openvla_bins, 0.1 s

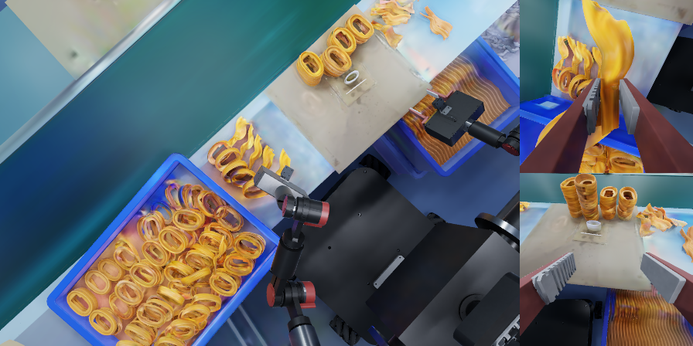R 481 -211 1404, -57 -49 66, 68 -74 3, 70. L 49 17 1349, -5 -20 98, 85 51 15, 18. Camera 1530, 0 -4 -100

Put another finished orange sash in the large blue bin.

128 128 128 128 128 128 255 116 135 127 128 127 128 0
